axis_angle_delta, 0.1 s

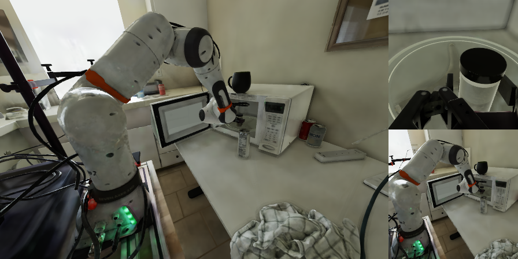R 754 311 101, 94 10 -32, 11 -99 1, 60. Camera 93 -385 468, 36 84 -42, 90 -43 -9

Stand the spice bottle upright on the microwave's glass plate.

position: 0.0 0.0 0.0; rotation: 0.18 0.97 0.14 0.1; gripper: 8.8
